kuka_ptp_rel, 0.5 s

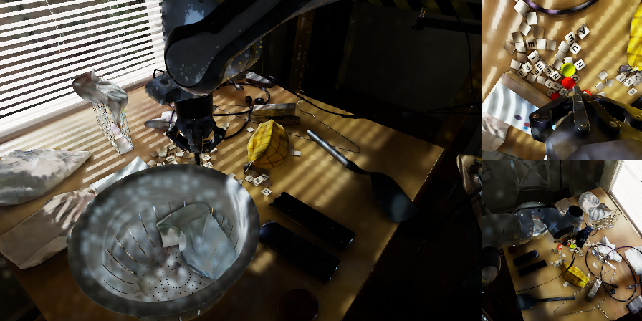R joints 8 50 -15 -83 21 129 -115, 710 -37 57, -2 9 -100, -98 -17 0, 0. Camera 477 476 529, 19 -74 -65, -97 -26 1

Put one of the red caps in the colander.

PTP_REL {A1 -0.05, A2 0.11, A3 0.09, A4 0.15, A5 -0.07, A6 -0.01, A7 0.09}
GRIP(0.2)
